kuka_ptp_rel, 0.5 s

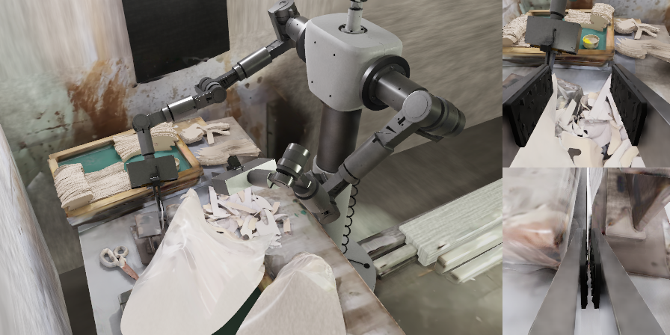R joints 158 -92 -81 -12 38 79 -97, 669 -73 56, 7 72 -69, 100 -6 5, 1. L joints -121 -107 90 -116 -49 114 38, 507 117 287, 16 -87 -47, -98 -18 0, 44. Camera 904 1137 1126, -35 -72 -60, -90 43 0

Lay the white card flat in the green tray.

R: PTP_REL {A1 3.09, A2 3.18, A3 0.61, A4 -10.50, A5 -0.65, A6 14.41, A7 5.73}
R: GRIP(0.0)
L: GRIP(43.4)
